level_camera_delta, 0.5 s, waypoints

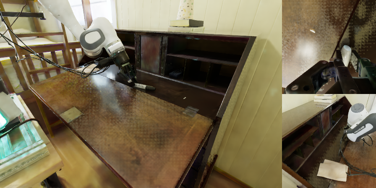R -36 285 660, 48 83 -28, 50 1 87, 19. Camera 299, 0 47 88, 100 0 0

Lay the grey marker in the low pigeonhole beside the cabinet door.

R499469502500499500482
